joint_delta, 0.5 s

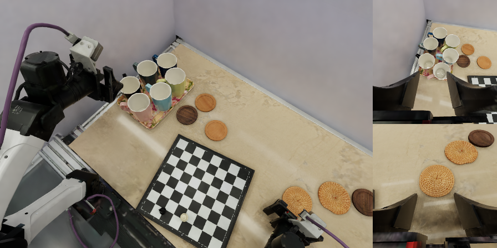R joints 16 102 18 63 22 8, 366 -259 28, 93 -12 -34, -12 -99 0, 88. L joints 25 53 56 -29 12 6, 288 407 277, 89 19 -42, 21 -98 -1, 64. Camera 142 -1 762, 32 27 -91, 62 -78 -1

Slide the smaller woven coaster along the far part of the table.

R500565488594498491501 L500500500500500500499
